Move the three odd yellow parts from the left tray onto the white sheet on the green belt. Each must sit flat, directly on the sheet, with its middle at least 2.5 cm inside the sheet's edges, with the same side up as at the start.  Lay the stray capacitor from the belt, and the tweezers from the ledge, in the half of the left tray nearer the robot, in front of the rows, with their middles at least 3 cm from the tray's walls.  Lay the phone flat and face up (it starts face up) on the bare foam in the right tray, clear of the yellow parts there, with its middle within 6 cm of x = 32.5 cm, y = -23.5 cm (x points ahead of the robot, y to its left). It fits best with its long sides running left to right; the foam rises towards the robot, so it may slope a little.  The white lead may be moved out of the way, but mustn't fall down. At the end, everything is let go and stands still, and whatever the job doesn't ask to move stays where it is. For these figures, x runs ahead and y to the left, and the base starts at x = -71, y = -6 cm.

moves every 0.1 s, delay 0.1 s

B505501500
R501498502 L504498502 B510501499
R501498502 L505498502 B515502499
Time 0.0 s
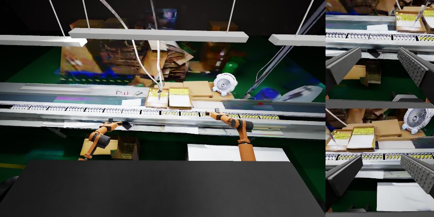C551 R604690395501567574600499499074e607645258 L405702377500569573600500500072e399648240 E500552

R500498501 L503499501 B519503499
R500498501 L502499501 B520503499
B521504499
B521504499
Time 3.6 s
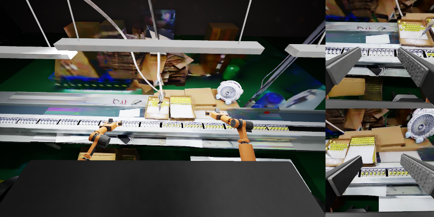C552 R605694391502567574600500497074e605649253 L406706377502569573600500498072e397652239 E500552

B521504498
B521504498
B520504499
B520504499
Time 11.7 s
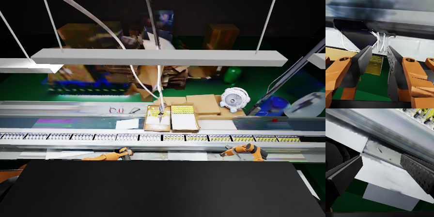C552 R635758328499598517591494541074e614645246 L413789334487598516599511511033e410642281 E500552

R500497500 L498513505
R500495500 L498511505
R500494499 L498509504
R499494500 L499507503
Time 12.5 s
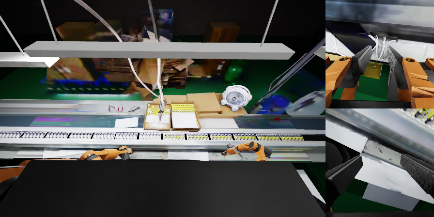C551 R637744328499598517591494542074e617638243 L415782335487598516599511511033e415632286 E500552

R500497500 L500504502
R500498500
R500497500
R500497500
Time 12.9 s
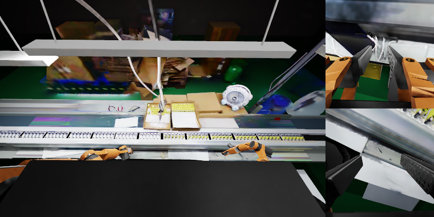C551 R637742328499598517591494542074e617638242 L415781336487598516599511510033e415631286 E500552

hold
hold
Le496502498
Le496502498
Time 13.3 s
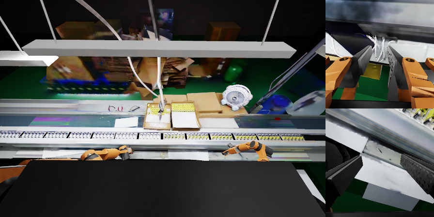C551 R637742328499598517591494542074e617638242 L415781336487598516599511510033e415631287 E500552

L500502501
L499504502
L499506502
L499505501
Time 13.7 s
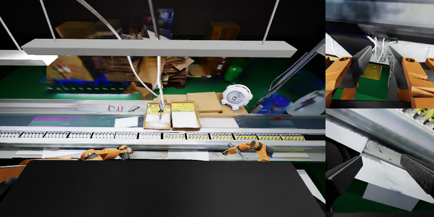C552 R636746325499599517591494541074e616644239 L414786335487598516599511510033e413636286 E500552

L499504501
L498505501
L498506501
L499505502
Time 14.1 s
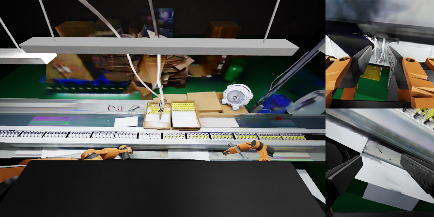C552 R638747328499599517591494541074e619646241 L415789337487598516599511511033e416639288 E500552

L499504501e496505499
L500504501
L500504501
L500505500
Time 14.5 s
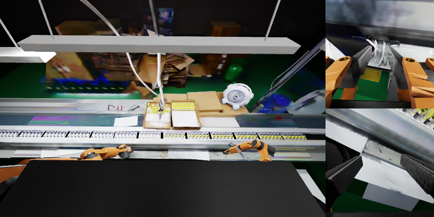C552 R638745328499599517591493541074e619646240 L415788338487598517599511511033e415639288 E500552

L499505500e494506498
L499504501e494506498
L498504500
L499505500
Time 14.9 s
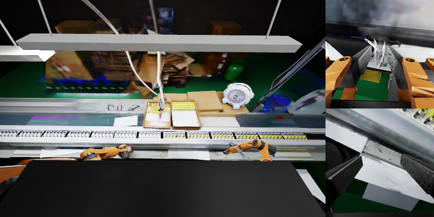C552 R640742323499599517591493542074e621645236 L417787333487598517599511511033e416638282 E500552

L500505500
L500500500
L500500500
L496502496
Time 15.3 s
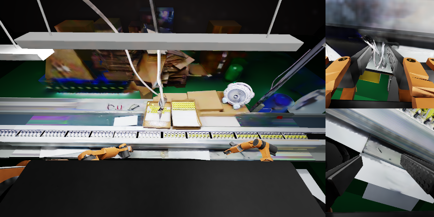C552 R640741323499599517591493542074e621644235 L416786333487598517599511511034e414638281 E500552

L498501499
L500501501500500500495
L500501500500500500495e514492512
L501500500500500500495e510494509
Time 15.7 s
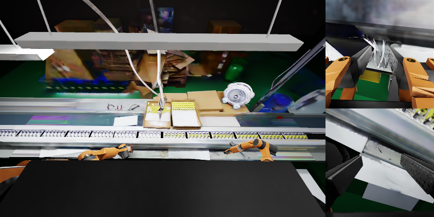C552 R640741323499599517591493542074e621644235 L416786334487598517599511512031e415638281 E500552

L503500500500500500491
L501500500500500500491
L503501498499501500491e499498505
L503501498499501500495e499498504
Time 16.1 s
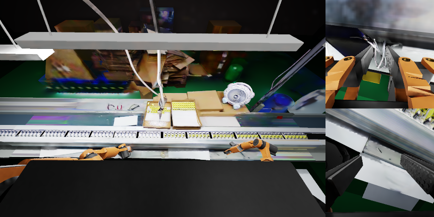C552 R640740323499599517591493542074e621644235 L416786334487598517599511512027e417637282 E500552

L503501498499500500495
L503501498500500500495
L503501499500501500505
L503501499
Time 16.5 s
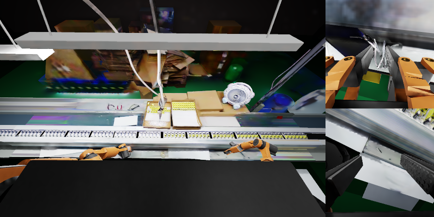C552 R640740323499599517591493542074e621644235 L416786334486598517599512512027e416637282 E500552

L503500499
L503500499
L503500499
L503501499
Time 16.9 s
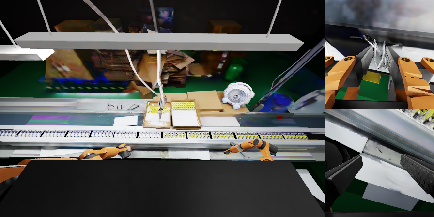C552 R640740323499599517591493542074e621644235 L416786334487598517599511512027e418636284 E500552

L503501499e500497505
L503491499
L503480499
L513484495498504498500e533469532
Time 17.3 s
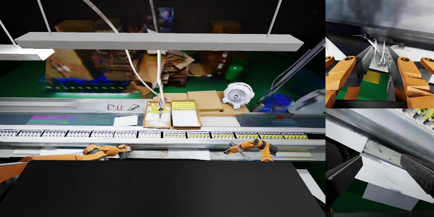C552 R640740323499599517591493542074e621644235 L413784333485597517598512516025e422632289 E500552

L511492499498505499500e514487512
L507498497
L505500494
L506500494
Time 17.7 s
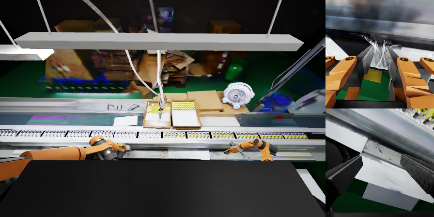C552 R640740323499599517591493542074e621644235 L415781334486597517599512512025e428626295 E500552

L506500495
L506500495
L504500497
L503500498
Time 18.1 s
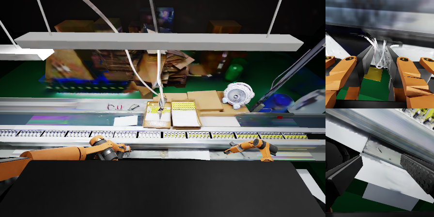C552 R640740323499599517591493542074e621644235 L415781333486598516599512511025e428626295 E500552

L502501499
hold
hold
L515500499
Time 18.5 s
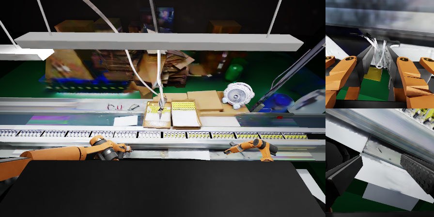C552 R640740323499599517591493542074e621644235 L416782333487598516599512510025e429626295 E500552

L530500499
L537501500
L523501499
L523501498
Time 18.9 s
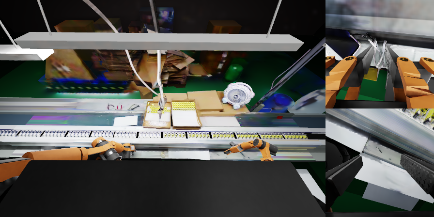C552 R640740323499599517591493542074e621644235 L428781334487598517599511510025e431628291 E500552

L532501499
L536501498
L523501496
L522502495
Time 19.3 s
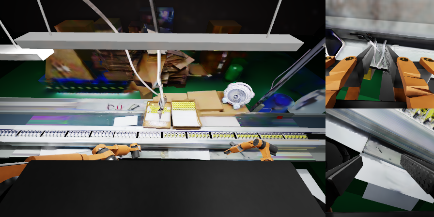C552 R640740323499599517591493542074e622645235 L441781333487598517599511511025e433632286 E500552

L525501498
L528501500
L521501499e505511491
L516502499e502513490
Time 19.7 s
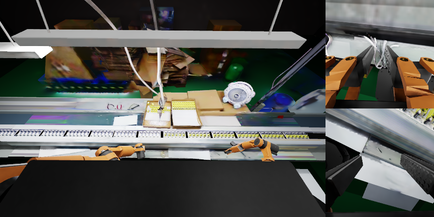C552 R638740323499599517591493541074e619646235 L448779336487598517599511510025e434634285 E500552

R500498500 L512503499
L510503498
R500498499 L507501499
R500497500 L503504499e498509496
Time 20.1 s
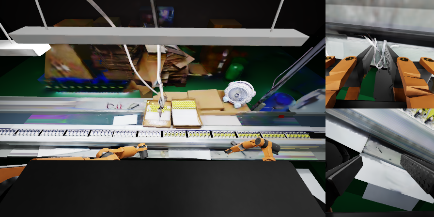C553 R637738321499599517591493542074e620647233 L451779331487598517599512511025e435635280 E500552

R500497500 L501506500e495513495
L501507500
L499507498
L500506499e501503503
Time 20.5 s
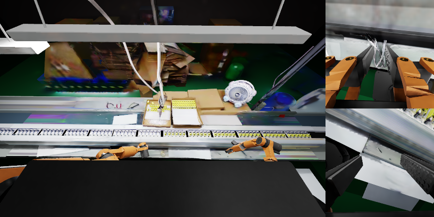C553 R637736321499599517591493542074e620646232 L451779330487598516599512511025e434635280 E500552

R500497500 L500506500
L500505500
L500503499500500500505
hold
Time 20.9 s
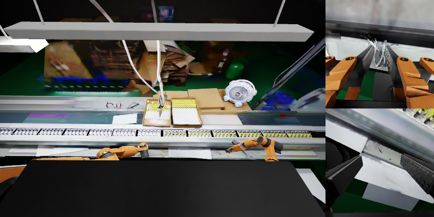C552 R641736325499599517591493542074e624648235 L455781334487598517599512511025e438637284 E500552

L500500499499500500514
L500500499499500500511
L500501499500500500509
hold
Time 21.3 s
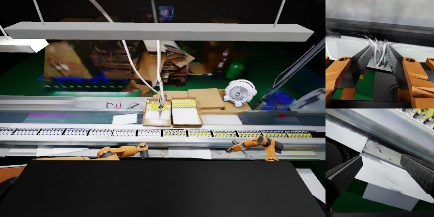C552 R641736325499599517591493542074e624648235 L455781334487598517599512511034e439637284 E500552

hold
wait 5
L501500501e499502499
L502498501e495506494
L504496500e490512487
